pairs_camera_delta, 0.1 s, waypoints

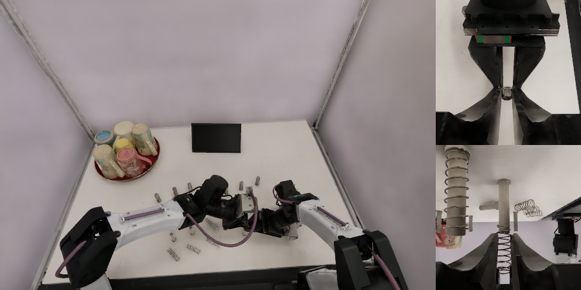R 109 286 801, -55 54 64, -3 75 -66, 16. L 95 257 768, 86 35 37, -2 75 -66, 15. Camera 859, -3 -66 -75

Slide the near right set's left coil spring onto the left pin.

R: position x=+0 y=-13 z=-8 rotation rx=+1.4 ry=-0.8 rz=+0.7 grip=+30 | L: position x=-3 y=+17 z=+14 rotation rx=-1.6 ry=-0.8 rz=+1.1 grip=-1
